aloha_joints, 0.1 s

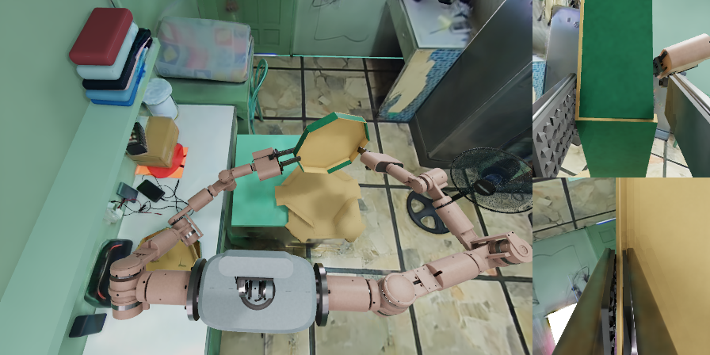R joints -15 20 17 -98 83 36 -150, 606 -441 366, 77 34 -53, -15 92 37, 2. L joints -122 -97 140 -68 62 -23 -99, 546 -134 411, 29 -95 13, -94 -26 24, 47. Camera -15 -29 1345, 43 2 -90, 3 -100 0
[-2.135, -1.695, 2.447, -1.190, 1.086, -0.409, -1.728, 0.57, -0.254, 0.344, 0.295, -1.704, 1.444, 0.625, -2.626, 0.03]

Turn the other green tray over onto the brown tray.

[-2.171, -1.726, 2.418, -1.160, 1.123, -0.446, -1.605, 0.37, -0.347, 0.290, 0.285, -1.733, 1.386, 0.362, -2.623, 0.00]
